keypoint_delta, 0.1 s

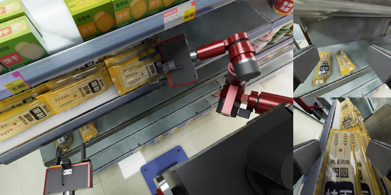R 6 498 328, -90 43 -7, -36 -64 68, 78. L -287 691 102, -16 10 98, 99 4 16, 78. Camera 1173, 0 91 42, 100 0 0

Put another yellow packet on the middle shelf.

R500500499498499501499499502 L500500500495500499504500501
